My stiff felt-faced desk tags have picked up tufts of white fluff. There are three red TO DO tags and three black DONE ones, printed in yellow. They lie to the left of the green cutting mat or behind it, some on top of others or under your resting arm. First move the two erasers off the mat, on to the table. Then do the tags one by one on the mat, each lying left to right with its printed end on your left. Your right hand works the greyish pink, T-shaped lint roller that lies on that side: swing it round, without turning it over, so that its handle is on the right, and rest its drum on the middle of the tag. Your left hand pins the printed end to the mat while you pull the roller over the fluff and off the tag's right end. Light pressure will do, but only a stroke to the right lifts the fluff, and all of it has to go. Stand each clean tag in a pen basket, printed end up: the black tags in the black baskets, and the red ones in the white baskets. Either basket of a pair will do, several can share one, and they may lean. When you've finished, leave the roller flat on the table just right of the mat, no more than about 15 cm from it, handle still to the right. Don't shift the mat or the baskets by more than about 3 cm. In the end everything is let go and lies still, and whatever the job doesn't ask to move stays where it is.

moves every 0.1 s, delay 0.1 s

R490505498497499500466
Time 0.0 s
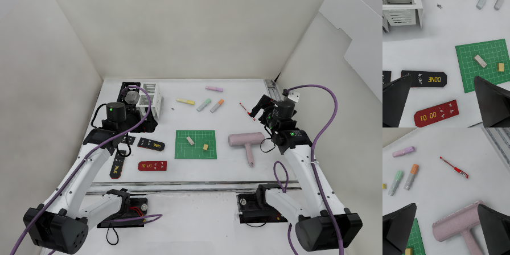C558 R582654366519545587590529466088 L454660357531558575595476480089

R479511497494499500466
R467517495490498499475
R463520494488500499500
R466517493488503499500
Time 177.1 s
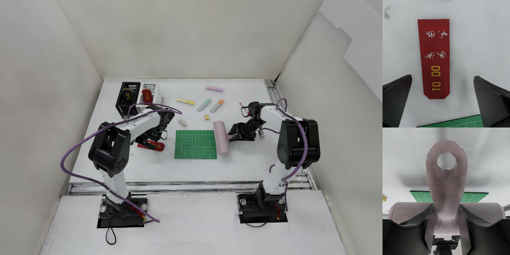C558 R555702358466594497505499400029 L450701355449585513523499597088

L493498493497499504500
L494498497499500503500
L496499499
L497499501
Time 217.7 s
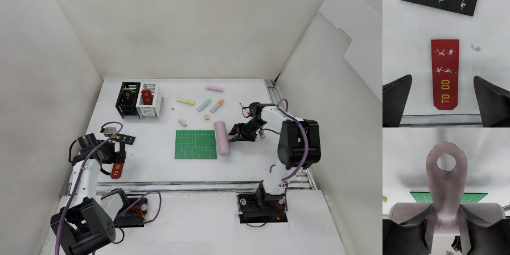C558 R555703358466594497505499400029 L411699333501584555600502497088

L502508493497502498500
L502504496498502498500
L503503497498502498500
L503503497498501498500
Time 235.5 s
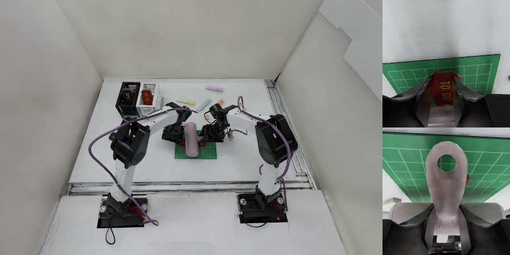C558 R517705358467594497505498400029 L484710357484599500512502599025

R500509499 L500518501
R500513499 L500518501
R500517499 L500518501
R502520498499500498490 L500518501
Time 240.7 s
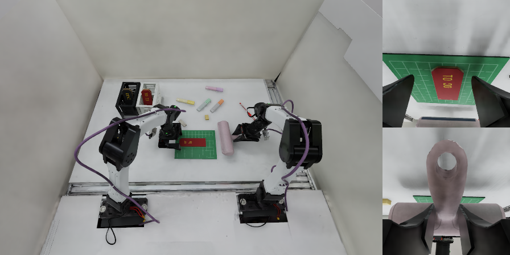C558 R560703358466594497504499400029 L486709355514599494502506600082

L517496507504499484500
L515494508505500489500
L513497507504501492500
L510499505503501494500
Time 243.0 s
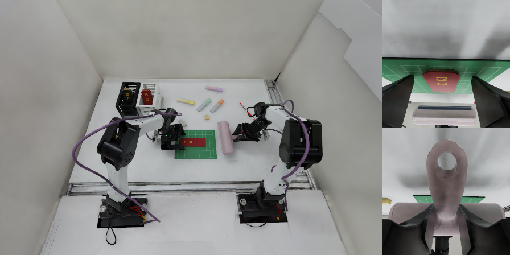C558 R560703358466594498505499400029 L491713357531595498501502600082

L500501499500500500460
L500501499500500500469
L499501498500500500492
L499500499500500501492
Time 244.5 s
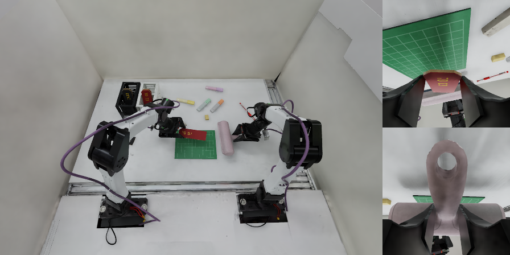C558 R560703358466594497505499400029 L491698363535593511515483597049

L488429539534512501490
L486427538535512502490
L484425538536511503490
L482425537536511505490
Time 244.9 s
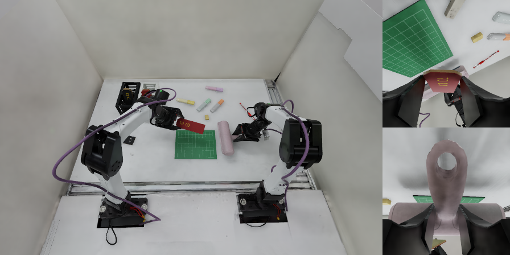C558 R560703358466594497505499400029 L488683371538588529529459587049

L481425536536510506490
L479425534536510507490
L478426533537510509490
L476425532537509510490
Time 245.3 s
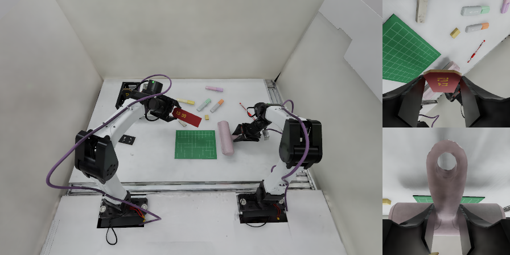C558 R560703358466594497505499400029 L484670378538581544541443571049

L475425531537508512490
L480436526530505508490
L478436524530505509490
L476435524530505511490
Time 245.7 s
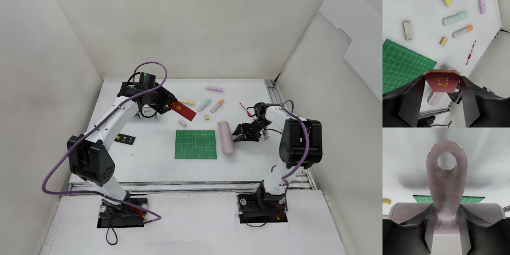C558 R560703358466594497505499400029 L479660383536574557553434553049

L472430526533505514490
L477434523530503510490
L475434522530503511490
L473435522530503513490
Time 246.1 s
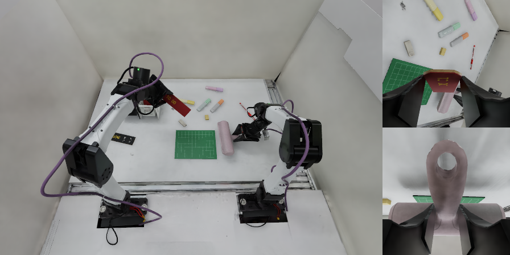C558 R560703358466594497505499400029 L474653387533568566564433538049

L468434526532503517490
L465432527533503519490
L464434527532503521490
L464436527531503523490
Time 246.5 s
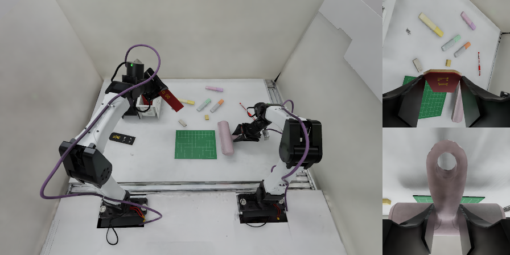C558 R560703358466594497505499400029 L468646392528562574576439523049

L463441529530502525490
L462449530528502526490
L462461533524501527490
L461470536521501528490
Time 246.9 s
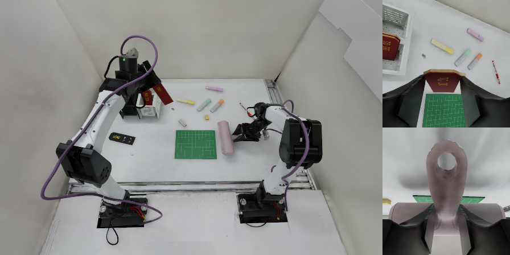C558 R560703358466594497505499400029 L460639397521554582589454507049

L463483539517501528490
L465491538514501527490
L471489532512500522490
L475486528512500518490
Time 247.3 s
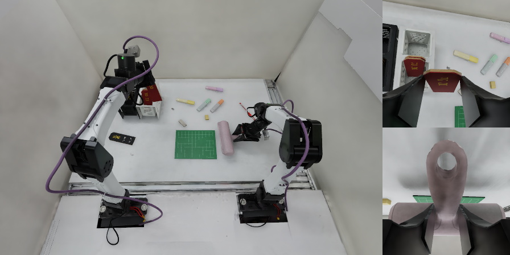C558 R560703358466594497505499400029 L452644405512554584597478500049

L479481525512500514490
L481479523512499511490
L482479523511498509490
L485477520511497506490
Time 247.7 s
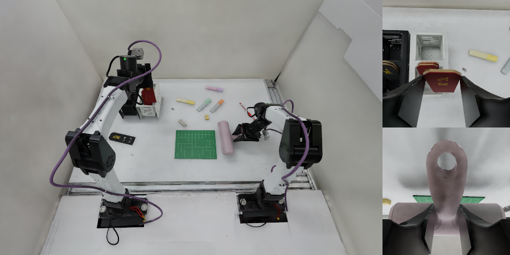C558 R560703358466594497505499400029 L449649408508556583600491496049

L486475519511497505490
L486474517511497504490
L486475518511497504490
L486476518511497504490
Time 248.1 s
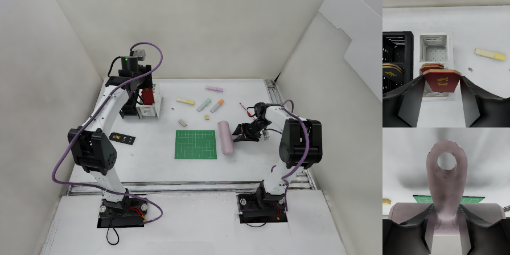C558 R560703358466594497505499400029 L448651410507557582600496495049

L486479519510497504490
L486480517510497504490
L487480516509496503490
L487481514509496502490
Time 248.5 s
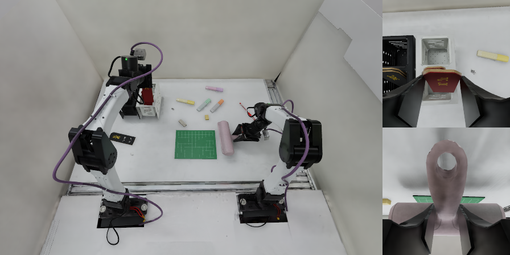C558 R560703358466594497505499400029 L447651411506555583600499493049

L487481513508496501490
L487481513508496501490
L488481513508496501490
L489481512508496501490
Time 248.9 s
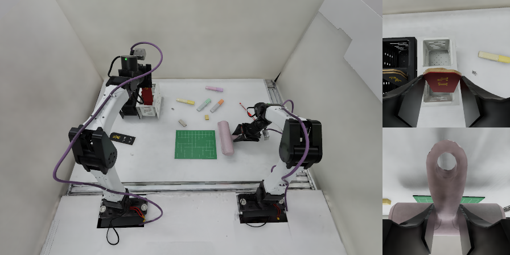C558 R560703358466594497505499400029 L447651412506555583600499493049

L494482508507497500490
L499484505506499500490
L502488502504500499490
L502492500
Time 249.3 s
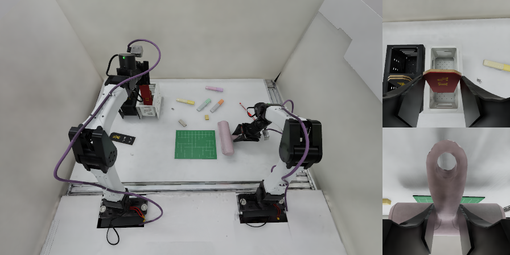C558 R560703358466594497505499400029 L444648415502550587600501497049

L502495498
L502497498
L502498497
L502498498
L502498498
L502498498
L502498498
L501498498
L501498498
L501498498
L501498498
L501498498
L501499498
L501499498
L501499498
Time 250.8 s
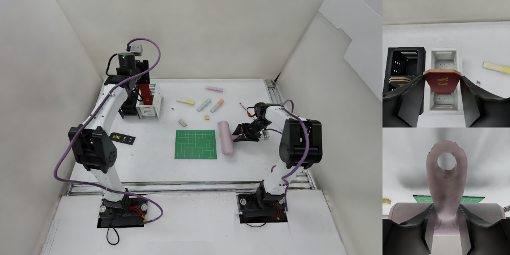C558 R560703358466594497505499400029 L444647415502549587600501497049

hold
L501502499
L500503499
L500503500
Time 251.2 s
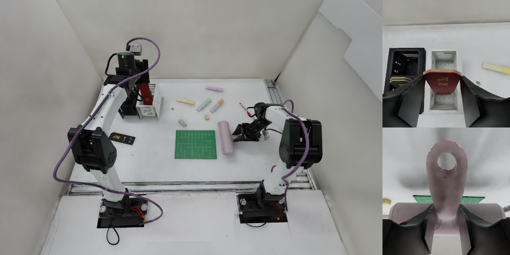C558 R560703358466594497505499400029 L444646415502548587600501497049

L500503500
L501503500
L501502500
L500502500
L500508501
L499513501499498500490
L500525499
L500535498
L499541496
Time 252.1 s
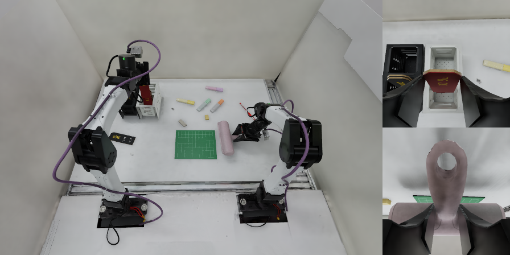C558 R560703358466594497505499400029 L444649414502550587600500498049

L498538497503499500490
L499529500506499500490
L499512504507499500490
L500506505508499500490
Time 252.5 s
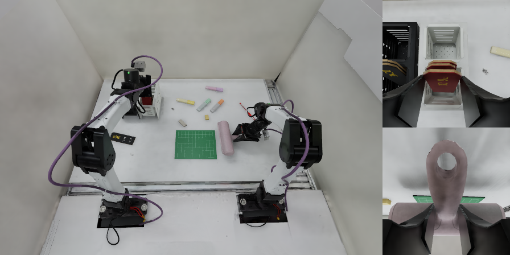C558 R560703358466594497505499400029 L443665410501555583600501498049

L500504505507499500490
L499511502506499500490
L499513501504499501490
L499511501504499501490
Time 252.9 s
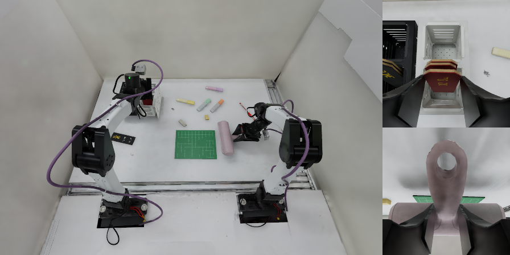C558 R560703358466594497505499400029 L443670410502552585600500498049

L500506502504499501490
L499505502504499501490
L499506501503499501490
L499509501
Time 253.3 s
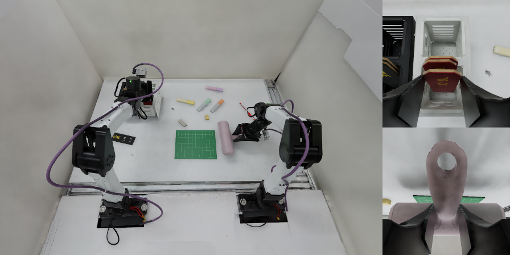C558 R560703358466594497505499400029 L443673410502551586600500498049

L499508500
L499506501
L499504501
L499502502
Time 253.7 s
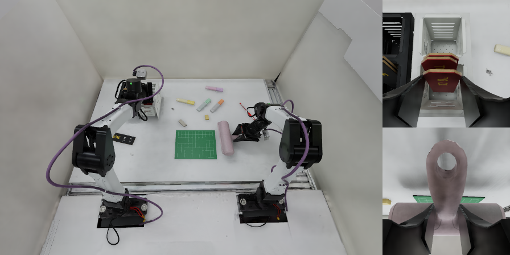C558 R560703358466594497505499400029 L443674410502551586600500498049

L499502501
L498503501
L498503501
L499502501
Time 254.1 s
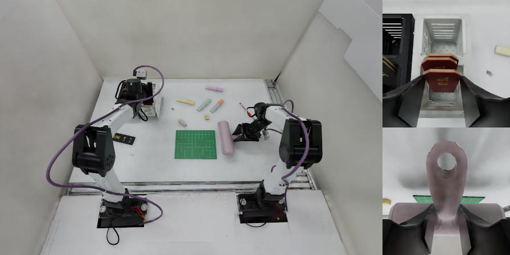C558 R560703358466594497505499400029 L443675410501550587600500498049

hold
hold
L500503500
L500503499
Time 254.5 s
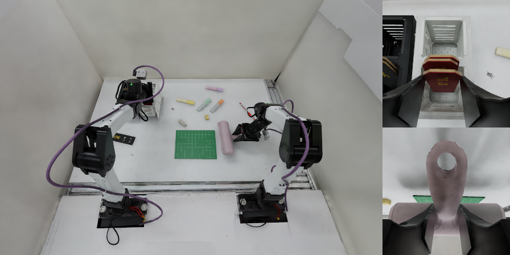C558 R560703358466594497505499400029 L443674410500549587600501499049

L500503499
L500503499
hold
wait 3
L500501500500500500518
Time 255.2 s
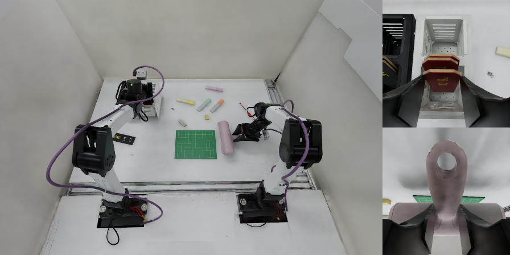C558 R560703358466594497505499400029 L443675410500549587600501499049

L500501500500500500518
L500501500500500500516
hold
hold
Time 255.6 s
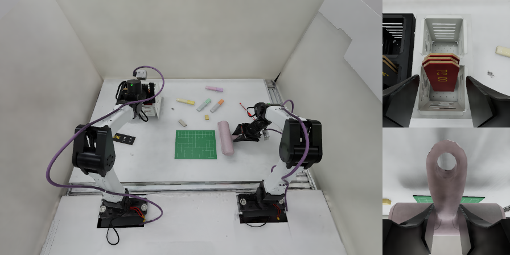C558 R560703358466594497505499400029 L443675410500549587600501499066

hold
hold
L499493491500500500522
L499485482500500500522
L495474465499501500516
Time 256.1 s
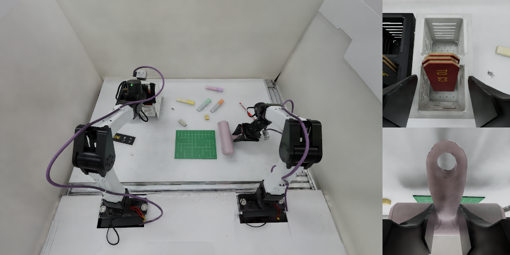C558 R560703358466594497505499400029 L443676409500550587600501499080

L491460453500502500500
L488462453498509504500
L487474459495516507500
L485495466490523510500
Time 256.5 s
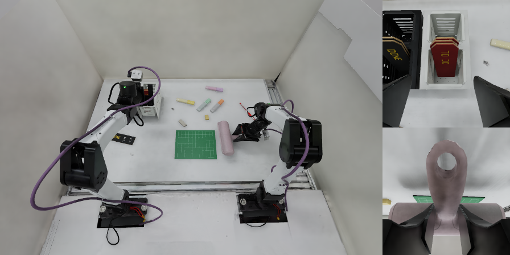C558 R560703358466594497505499400029 L442666399501547588600501498088

L481512468485526512500
L482516468485528512500
L485510468487530511500
L488502470490532510500
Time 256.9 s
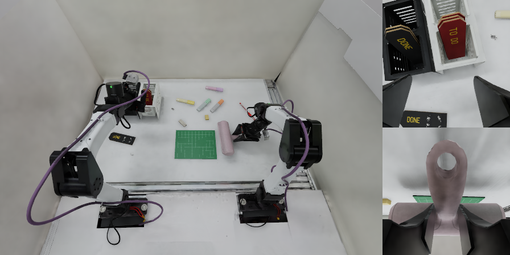C558 R560703358466594497505499400029 L434667390513558581597511476088

L488498472491532510500
L489501473492533510500
L490508472491533509500
L491517472489533509500
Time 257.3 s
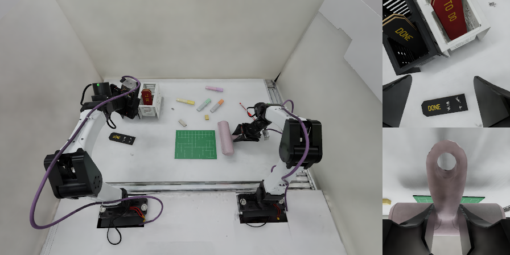C558 R560703358466594497505499400029 L428667383526566571586518452088

L491523473487532508500
L493527473487532508500
L493527473487531507500
L493526472487531507500
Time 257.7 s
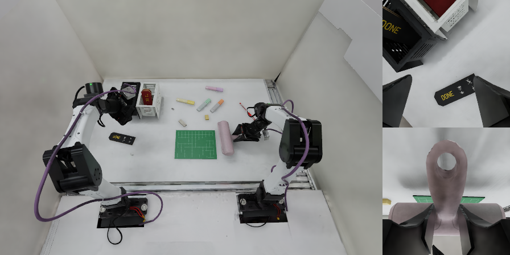C558 R560703358466594497505499400029 L423673378534575556567522429088

L493525474487531507500
L494525474487531506500
L494526473487530506500
L494527473487529506500
